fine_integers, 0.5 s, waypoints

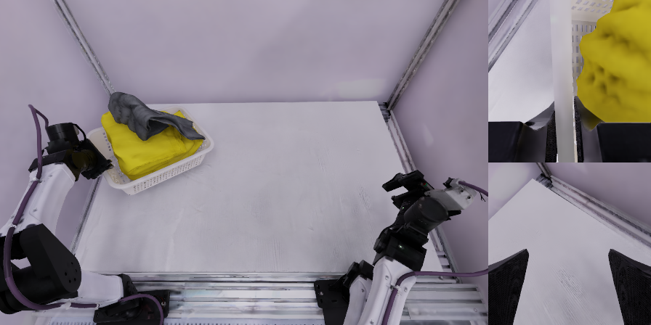R 223 -475 186, 75 -64 -16, -64 -67 -37, 88. L 377 398 150, 63 16 -76, 52 -81 26, 12. Camera -90 -21 829, 55 -1 -83, -5 -100 -3
22299,-47505,18602,19216,-11589,18918,8800,37668,39758,15013,27333,9425,10692,1205

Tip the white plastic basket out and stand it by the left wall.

17206,-51617,22937,16645,-11375,17959,8800,37827,36219,20342,28274,4345,10501,0
